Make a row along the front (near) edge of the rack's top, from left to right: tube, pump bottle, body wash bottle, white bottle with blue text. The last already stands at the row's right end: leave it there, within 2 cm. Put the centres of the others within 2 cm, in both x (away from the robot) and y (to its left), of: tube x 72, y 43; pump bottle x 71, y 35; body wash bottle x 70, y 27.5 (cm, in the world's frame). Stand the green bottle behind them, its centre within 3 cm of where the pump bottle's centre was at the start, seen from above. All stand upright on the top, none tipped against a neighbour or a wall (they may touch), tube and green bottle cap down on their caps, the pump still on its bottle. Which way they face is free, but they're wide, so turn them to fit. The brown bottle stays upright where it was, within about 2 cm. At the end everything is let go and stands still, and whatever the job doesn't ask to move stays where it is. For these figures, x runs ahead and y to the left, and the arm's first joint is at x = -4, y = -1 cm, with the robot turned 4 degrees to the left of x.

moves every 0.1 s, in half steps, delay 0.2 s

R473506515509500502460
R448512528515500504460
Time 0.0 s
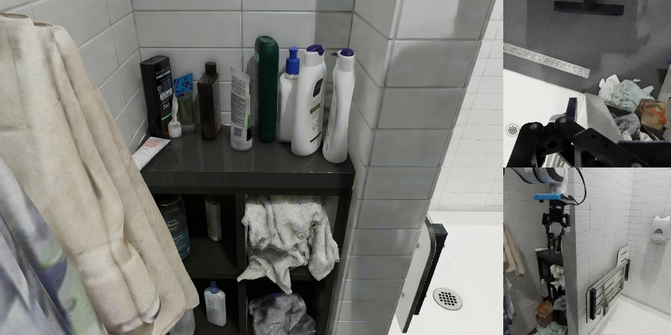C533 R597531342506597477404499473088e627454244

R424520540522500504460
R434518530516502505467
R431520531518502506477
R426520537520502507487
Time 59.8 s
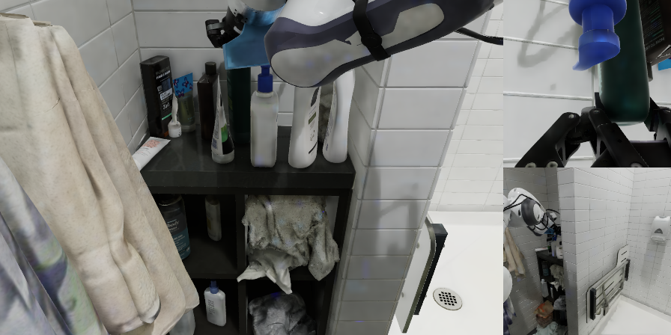C533 R495552438482562576403500476041e584501302

R501478496
R502484497
R502494497
R502502497
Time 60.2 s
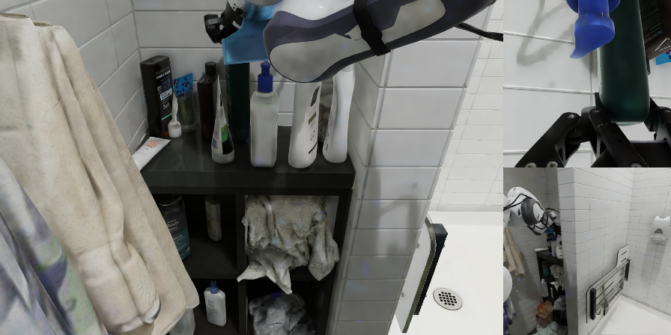C533 R495550438481562577403500476041e584500302

R502506497
R502508497
R502504497
hold
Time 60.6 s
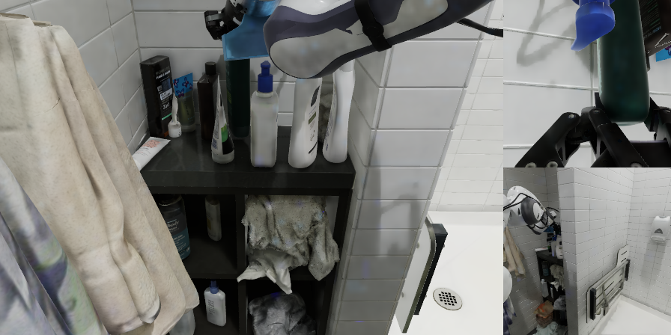C533 R495549438481562577403500476041e585500302

hold
hold
hold
hold
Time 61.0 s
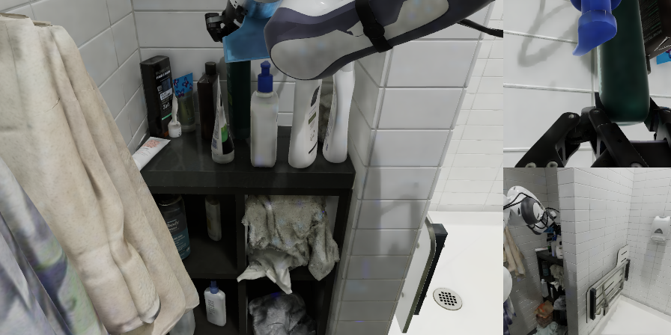C533 R495549437481562576403500476041e585500302

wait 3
R528502506500510500490
R558502509500520500490
R587502514500532500490
R577498511501528498490
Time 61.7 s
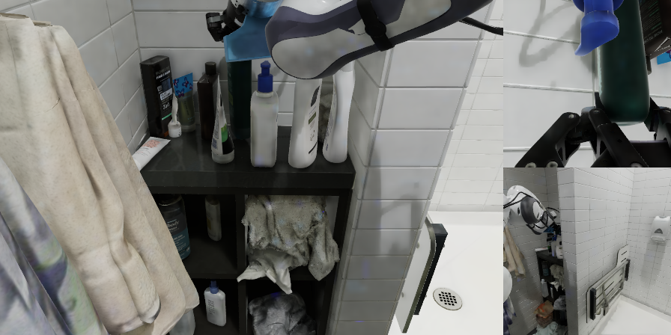C533 R497549437482562576403500477041e585499302

R578496507504532498490
R574496501504534498490
R574496501504534498490
R564494501504530498490
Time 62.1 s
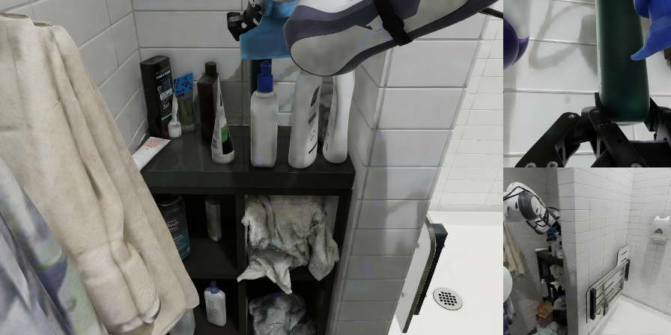C533 R508550440491563577401499489041e587495300

R556494503505528496490
R546494502505526496490
R538494504507524498490
R530494503507520498490
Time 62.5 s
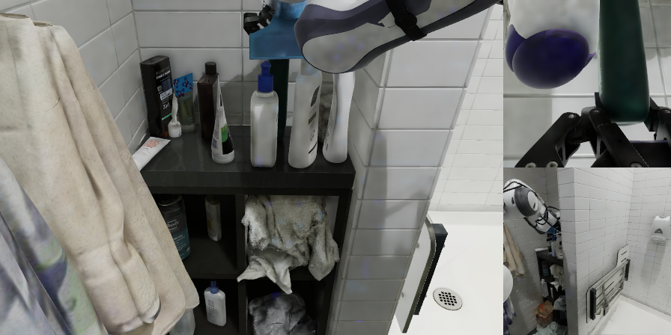C533 R517551440501564577400499502041e587493299

R523492503507516498490
R518496503507514498490
R513500503508512496490
R510504503508510496490
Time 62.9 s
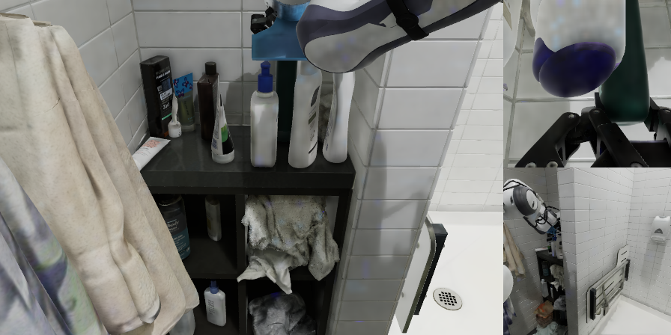C533 R521552441506564576400499509041e586492298

R509504502508510496490
R506502502508508496490
R506502502507508498490
R505502504505506496490
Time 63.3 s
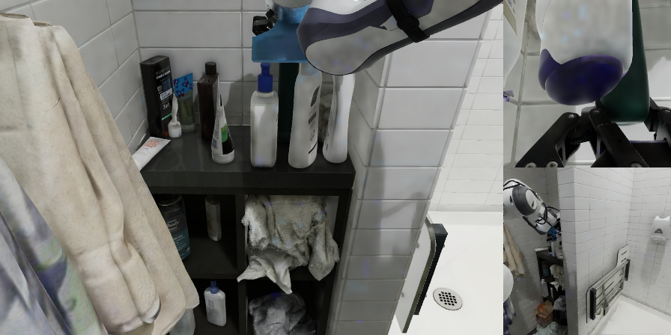C533 R522553441508564576401499511041e586492298

R505502504505506496490
R505502504505506496490
R505502504505506496490
R505502504505506496490
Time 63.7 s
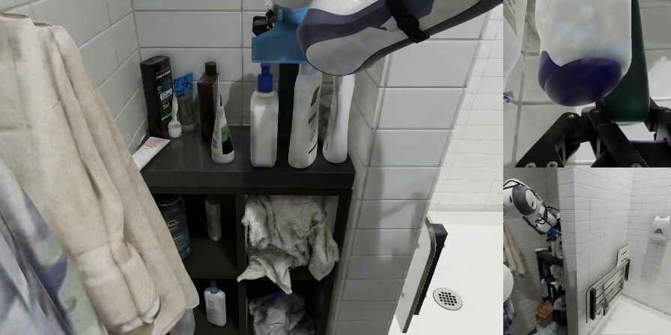C533 R522553441508564576401499512041e586492298

R502502504505504496490
R499502504
R498502506
R498502506
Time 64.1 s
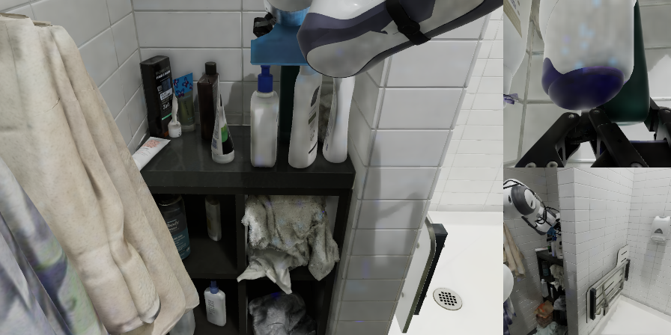C533 R523553440511562577401500514041e585492297

R498502506
R496502505
R496502505
R496502505
R498502503500500500528
R498502503500500500528
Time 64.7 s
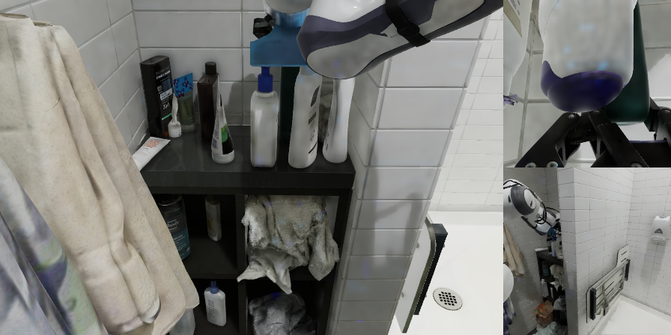C533 R523553441512562578401501515041e585493297

R497502500499500502528
R497500500499500502520
R498498499499500502511
hold
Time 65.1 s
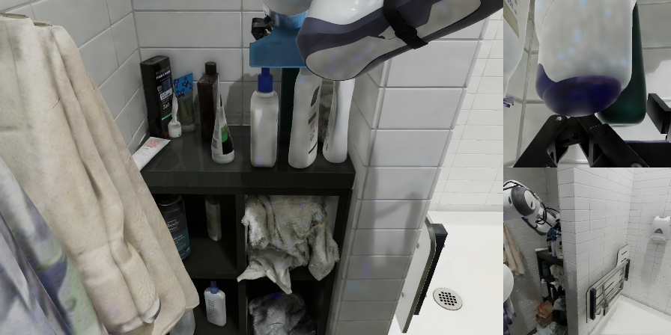C533 R523553441512561578401501515062e585493298

hold
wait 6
R496476469
R491450440
R490426414
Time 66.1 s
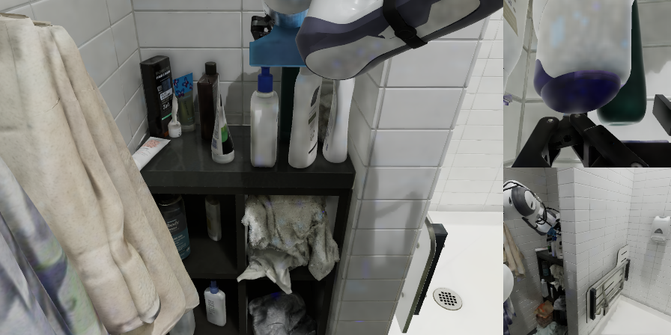C533 R523553441512561578401500515069e585493297

R493412391
R498410380
R505412375
R514442405
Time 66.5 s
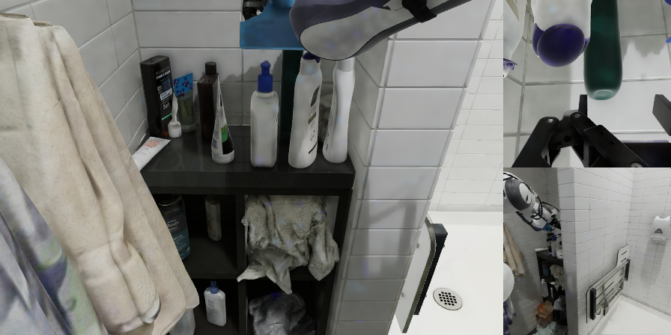C533 R518543433511561578401499514069e586486292

R520472437
R524496465
R522508481
R517508488
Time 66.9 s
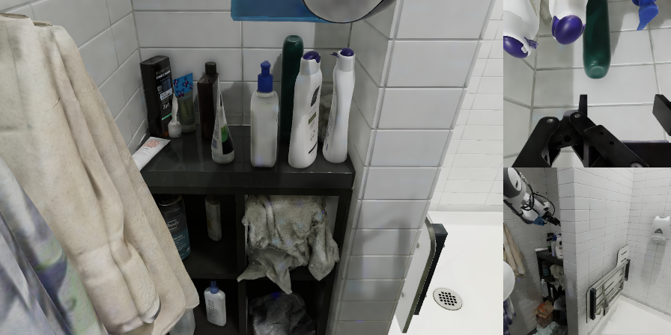C533 R517532421511562577401499515069e589477283

R513504490
R509498492
R505494494
R501494496
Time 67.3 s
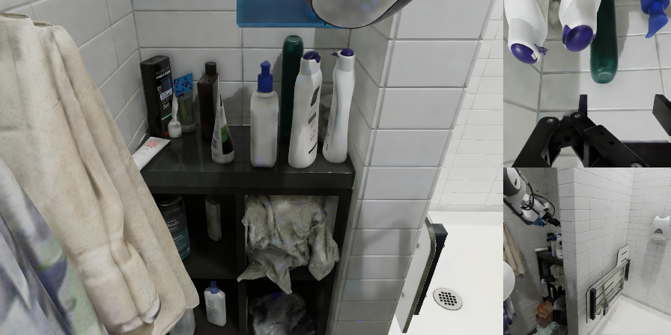C533 R519534420512562577401500515069e589476283

R497496498
hold
R496502505
R496502505
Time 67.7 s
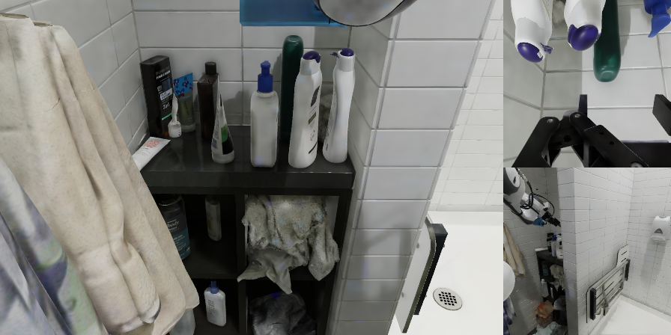C533 R520533419512562577401501515069e590475282

R498502506
R498500506
R498500506
R499502504
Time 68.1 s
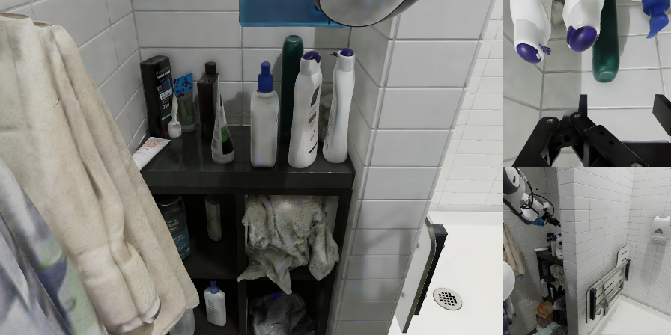C533 R520533419512562577401500515069e590474281

R498502503
R498502503
R498502503
R498502503
R498502503
R498500503
hold
R498498503
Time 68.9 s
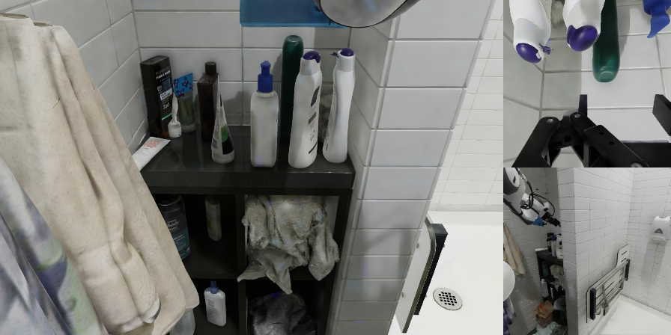C533 R520533419512562578401500515069e590475282

R498498503
R498498503
hold
hold
hold
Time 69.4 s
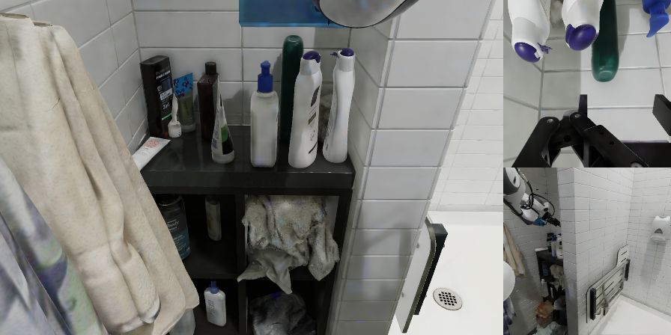C533 R520533420512562578401500515069e590475282

done
